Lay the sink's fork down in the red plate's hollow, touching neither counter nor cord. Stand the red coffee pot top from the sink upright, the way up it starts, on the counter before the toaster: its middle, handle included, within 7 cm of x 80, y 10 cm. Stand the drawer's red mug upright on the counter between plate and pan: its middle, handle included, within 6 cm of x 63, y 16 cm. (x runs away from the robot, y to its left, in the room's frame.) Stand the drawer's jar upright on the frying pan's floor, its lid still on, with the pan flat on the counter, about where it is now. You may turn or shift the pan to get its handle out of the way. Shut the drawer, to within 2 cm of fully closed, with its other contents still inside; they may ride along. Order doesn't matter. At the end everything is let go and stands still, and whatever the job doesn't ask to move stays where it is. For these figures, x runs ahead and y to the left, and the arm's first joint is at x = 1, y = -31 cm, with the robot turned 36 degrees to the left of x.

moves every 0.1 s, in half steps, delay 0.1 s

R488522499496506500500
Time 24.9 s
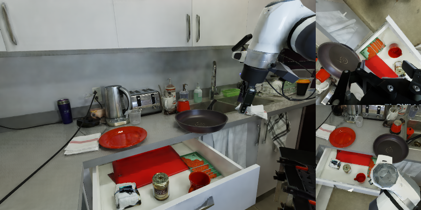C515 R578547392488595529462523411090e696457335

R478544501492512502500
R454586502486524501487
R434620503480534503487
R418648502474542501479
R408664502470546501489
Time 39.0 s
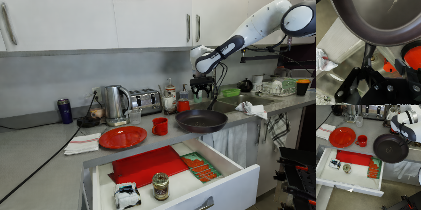C515 R575561507520595526406511531061e634470398

R592496552524536507500
R564500537520526507500
R547502524516518507500
R525504511512508505500
R512506503508502502500
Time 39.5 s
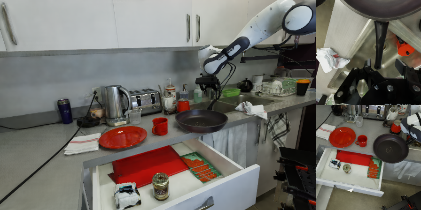C515 R593559519525591532417503555064e638468399

R504506498506498502500
R500506498
R500506498
R500506498
R502506496
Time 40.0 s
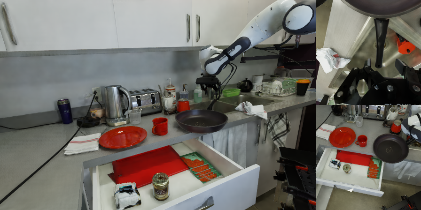C515 R594559519525591533418501557064e639468399

R502504496
hold
hold
hold
hold
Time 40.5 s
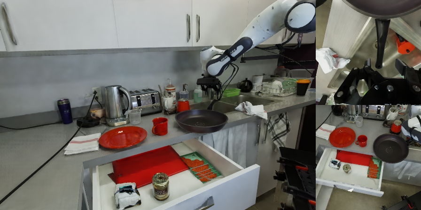C515 R595560519524591535417500555064e639467398

hold
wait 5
R496522502
R494544504
R494574508
R493596512500502500500
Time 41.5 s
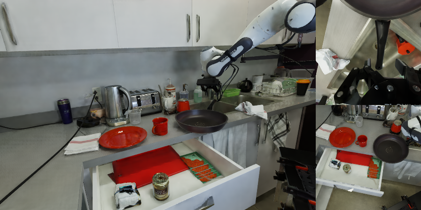C515 R594562518523591535417500555064e639467398

R499602520
R505596526
R509574528
R509554526
R505528522
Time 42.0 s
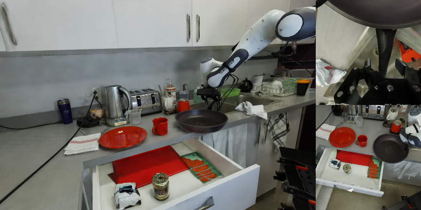C515 R595578520523591534417500556064e636472403

R501512518
R497502516
R497500514
R497500514
R497500514
R497502514
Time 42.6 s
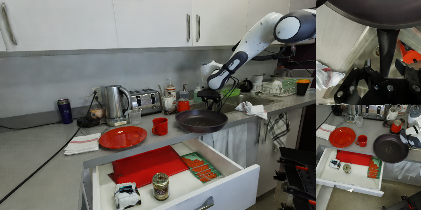C515 R595581521523591534417500556064e636474404

R499504512
R500504508
R500502504
hold
R498498498
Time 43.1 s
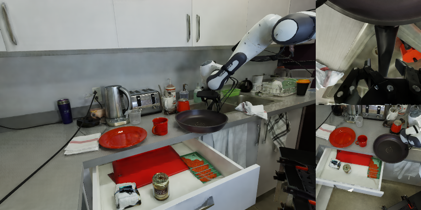C515 R595581523523591535417500556064e635475405

R498498496
R500498496
R500498496
R502500496
R502500496
R502500496
R502500496
R502500496498502500460
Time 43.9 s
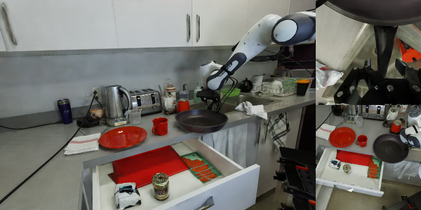C515 R595581523524591535417500556064e635475405

R502500496498502500460
R502500496498500500460
R502500496498500500460
R502500496498500500460
R502500496498500500468
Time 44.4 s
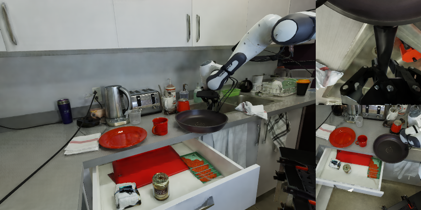C515 R595581523524591535417500556030e635475405

R500500496498500500474
R500500496498500500474
R500500496498500500474
hold
hold
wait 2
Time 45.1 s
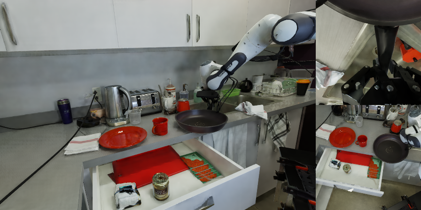C515 R595581523524591535417500556027e635475405

R517500483500512500490
R536500468500524500490
R565500437500544500490
R586498410502560500490
R594498384502570500490
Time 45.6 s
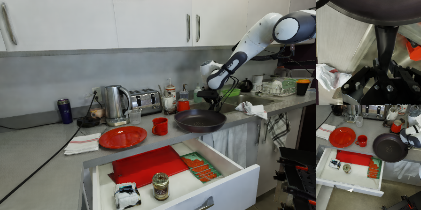C515 R600581519529591530426501567027e635473403

R590498368502574502490
R577498355502576502490
R567498347502576502490
R549498344504574502490
R536498342504574502490
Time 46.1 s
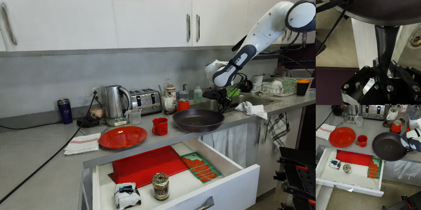C515 R614581499540590515460502592027e638466396

R521498357504566502490
R510498372506560502490
R505498404506546502490
R501498428506536502490
R502498458506524502490
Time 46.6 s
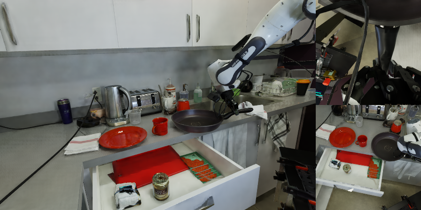C515 R617581473543590497501503600027e643460387

R501498480506514502490
R502498494506508502490
R502496498506506502490
R500496500506506502490
R500496500506504502490
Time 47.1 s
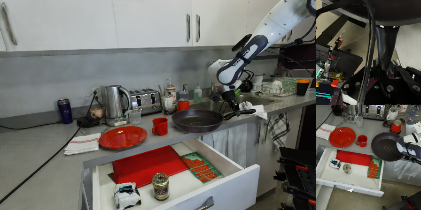C515 R618581469543590494507503600027e644459385

R500496502506504502490
R500496506506502502490
R498496508
R498498510
R497498512
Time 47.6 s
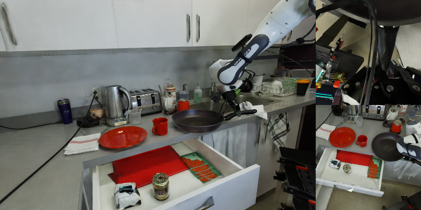C515 R618581467543590494510502599027e645458385

R498498510
R498498508
R500498504
hold
hold
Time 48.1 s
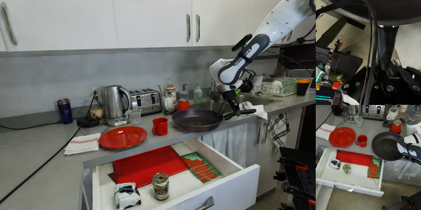C515 R618581469542591496510500600027e645458384

hold
hold
hold
hold
R502502500498500500529
R502502500498500500529
